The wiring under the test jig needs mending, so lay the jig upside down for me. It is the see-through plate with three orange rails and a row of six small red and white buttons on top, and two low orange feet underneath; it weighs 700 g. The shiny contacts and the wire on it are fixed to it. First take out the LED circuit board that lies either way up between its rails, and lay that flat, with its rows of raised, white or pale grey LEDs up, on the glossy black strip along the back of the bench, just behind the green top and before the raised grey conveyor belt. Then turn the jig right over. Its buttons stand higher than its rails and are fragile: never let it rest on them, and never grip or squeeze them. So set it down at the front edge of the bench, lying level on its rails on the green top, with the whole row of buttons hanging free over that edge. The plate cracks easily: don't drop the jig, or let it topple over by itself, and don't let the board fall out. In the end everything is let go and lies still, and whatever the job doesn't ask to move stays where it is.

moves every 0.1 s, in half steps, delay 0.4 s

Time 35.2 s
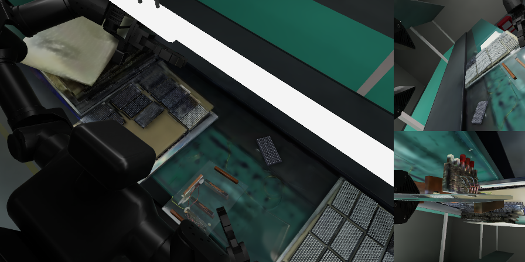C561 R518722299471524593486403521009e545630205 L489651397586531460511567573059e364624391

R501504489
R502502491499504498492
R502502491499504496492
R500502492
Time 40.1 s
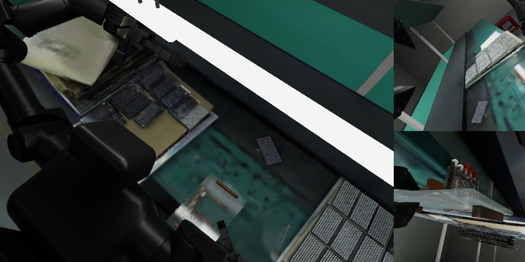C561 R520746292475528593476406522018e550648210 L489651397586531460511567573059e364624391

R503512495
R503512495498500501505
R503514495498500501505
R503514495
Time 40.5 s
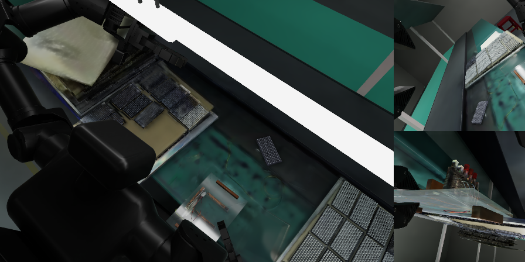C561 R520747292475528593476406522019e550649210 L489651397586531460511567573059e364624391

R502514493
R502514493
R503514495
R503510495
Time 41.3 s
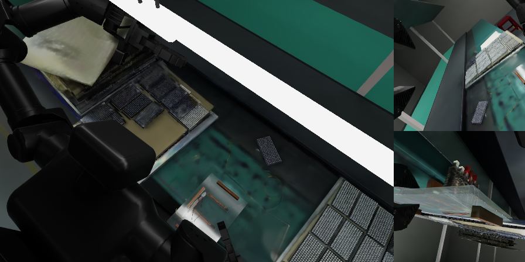C561 R521749292474528593476405522024e550651211 L489651397586531460511567573059e364624391

R501506498
hold
hold
hold
R503498489499500498507
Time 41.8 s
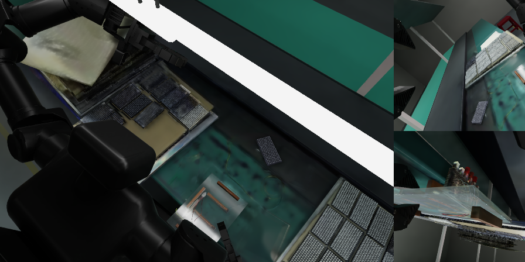C561 R521750291475528592476406523024e550651211 L489651397586531460511567573059e364624391

R508494477499500498507
R507494473500500500506
R507494475
R507492473
R508492471
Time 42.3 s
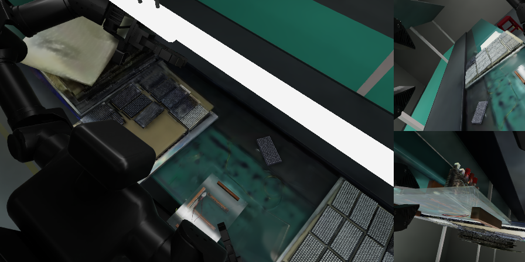C561 R521749290475529592476406523026e550650210 L489651397586531460511567573059e364624391

R508492471
R505496482
R511478467498500501505
R518458449498500501505
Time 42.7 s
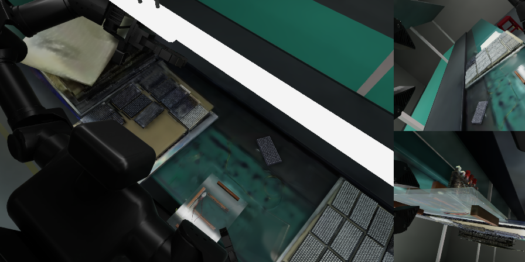C561 R523748285475528593476406522030e550647209 L489651397586531460511567573059e364624391

R524440441498500499508
R523428445500500500506
R516456470
R507488494
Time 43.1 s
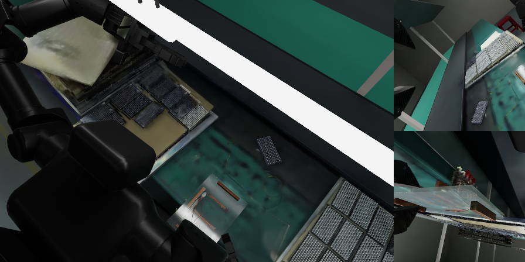C561 R524745280474528592476405522031e549644208 L489651397586531460511567573059e364624391

R499498502
hold
hold
hold
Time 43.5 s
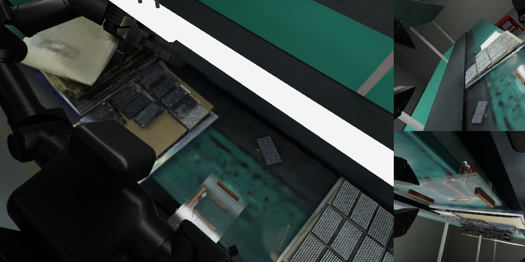C561 R528734270475529592476406523038e545631205 L489651397586531460511567573059e364624391

hold
hold
hold
hold
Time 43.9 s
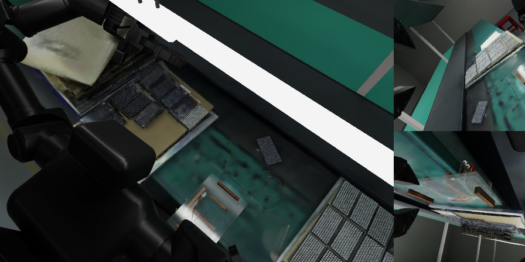C561 R528734270475529592476406523038e545631205 L489651397586531460511567573059e364624391

hold
hold
hold
hold
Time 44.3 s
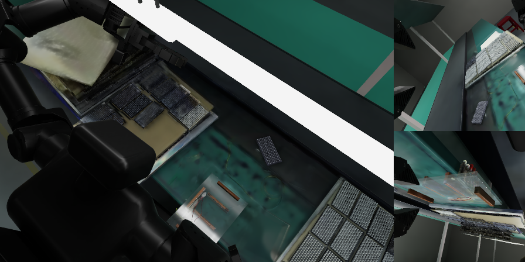C561 R528734270475529592476406523038e545631205 L489651397586531460511567573059e364624391

hold
hold
hold
hold
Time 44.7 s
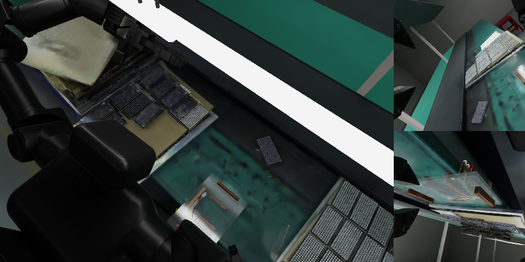C561 R528734270474529592476406523038e545631205 L489651397586531460511567573059e364624391

done
